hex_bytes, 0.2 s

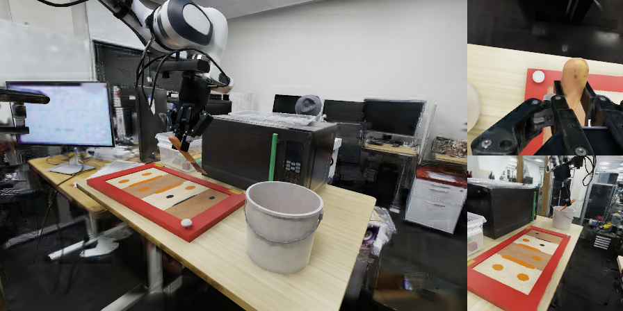R -123 135 537, -19 91 -37, -87 2 50, 23. Camera 354, 1 27 96, 100 -5 0

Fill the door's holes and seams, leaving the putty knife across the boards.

7C0A6E9047DB7B284FFF3
